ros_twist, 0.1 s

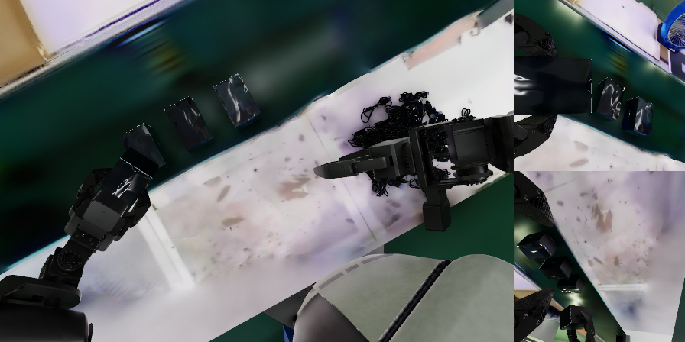R 256 -82 214, 28 66 -70, 11 70 70, 92. L 428 291 180, 46 -37 -80, -86 -42 -30, 72. Camera 292 55 890, 3 -2 -100, -48 -88 0

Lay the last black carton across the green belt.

right_twist: {linear: {x: 0.000, y: 0.000, z: 0.000}, angular: {x: 0.00, y: 0.00, z: 0.00}}
right_gripper: {position: 0.092}
left_twist: {linear: {x: 0.035, y: 0.029, z: -0.022}, angular: {x: -0.08, y: 0.05, z: 0.26}}
left_gripper: {position: 0.065}
